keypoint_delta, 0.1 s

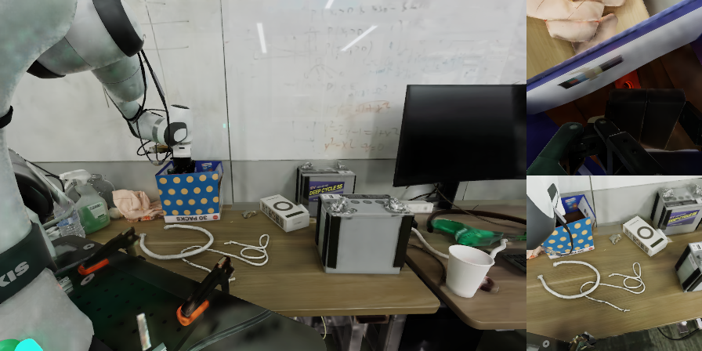R -370 335 916, -17 96 20, 43 -11 89, 63. Camera 492, 0 31 95, 100 1 0

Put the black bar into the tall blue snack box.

R501520509514494539481503467
